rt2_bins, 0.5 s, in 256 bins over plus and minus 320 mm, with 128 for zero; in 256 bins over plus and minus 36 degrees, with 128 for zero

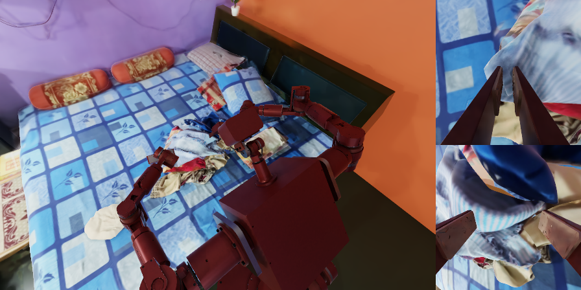R 621 -209 127, 44 37 -82, -18 -86 -48, 74. L 651 148 133, 49 -15 -86, -27 -96 2, 10. Camera -87 306 1127, 50 -38 -78, -59 -81 1

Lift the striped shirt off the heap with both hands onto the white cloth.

0 134 124 117 127 128 132 0 128 128 128 128 128 128 255
